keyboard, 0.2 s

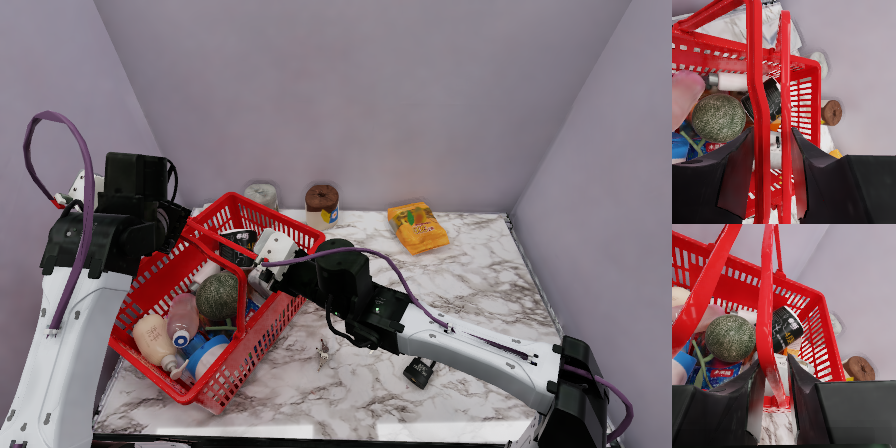R -123 491 383, -83 8 55, 46 -45 76, 21. L -297 437 422, -42 55 72, 43 -58 69, 32. Camera 826, 1 72 70, 100 -1 0

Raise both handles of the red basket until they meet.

R> x1 L> d3 f2 w5 i1 e1 l1 x1
